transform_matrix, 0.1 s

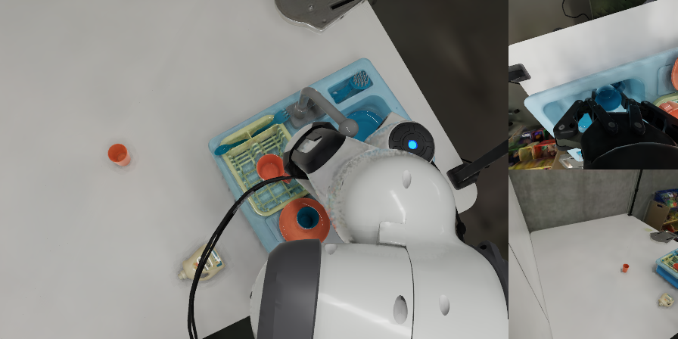R 408 -338 74, 10 0 -99, 26 97 2, 58. Camera 284 -49 1097, 22 -11 -97, -45 -89 0
matrix: -0.960 0.260 0.104 0.408 0.262 0.965 -0.003 -0.338 -0.101 0.024 -0.995 0.074; gripper: 0.058

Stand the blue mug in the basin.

matrix: -0.954 0.276 0.113 0.412 0.275 0.961 -0.028 -0.343 -0.116 0.004 -0.993 0.071; gripper: 0.017
